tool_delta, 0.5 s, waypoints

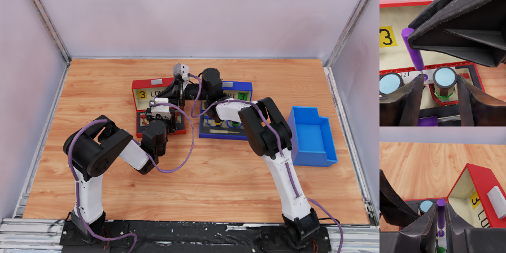R -119 809 624, -100 -2 2, 2 -3 100, 11. L -106 867 599, 7 12 99, 100 -1 -7, 42. Camera 942, -2 85 53, 100 2 0

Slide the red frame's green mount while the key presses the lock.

R488501498498497502490 L502505494500501500512
